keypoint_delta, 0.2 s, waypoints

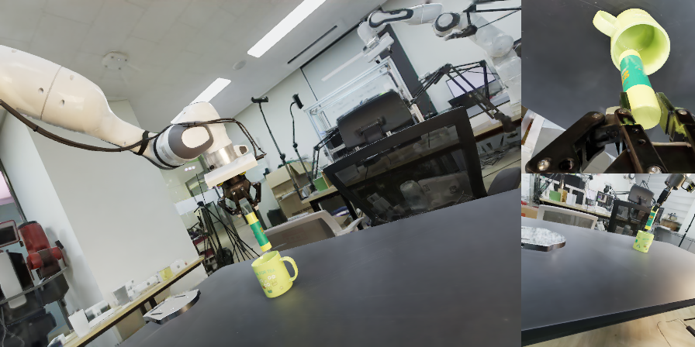R -62 63 741, -1 97 24, -100 0 -6, 30. Camera 281, 3 -5 100, 90 44 0

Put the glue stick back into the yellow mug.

R500550500470500498530500502
